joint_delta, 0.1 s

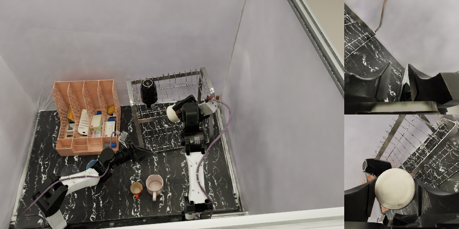R joints 1 83 119 -58 10 53, 369 -296 473, 92 -16 -35, -37 -61 -70, 69. L joints -47 99 57 47 18 -50, 283 -127 261, 40 -91 7, -63 -22 74, 33. Camera -320 -183 1419, 57 -5 -82, -8 -100 0

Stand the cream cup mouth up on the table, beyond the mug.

R503433411502446612459 L496541479678419367501
